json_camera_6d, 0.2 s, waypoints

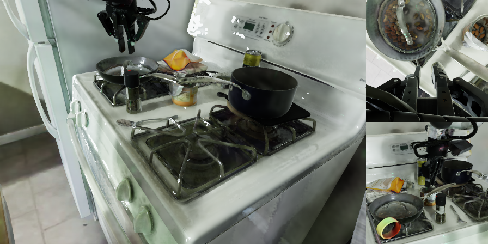R -152 -201 624, -5 72 69, 95 25 -20, 24. Camera 342, 5 -84 -53
{"arm": {"position": [-0.152, -0.201, 0.624], "rotation": [0.317, -0.649, 0.692, 0.947, 0.252, -0.198], "gripper": 0.024}}

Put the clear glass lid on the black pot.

{"arm": {"position": [-0.168, -0.238, 0.685], "rotation": [0.008, -0.694, 0.720, 0.998, 0.056, 0.042], "gripper": 0.024}}
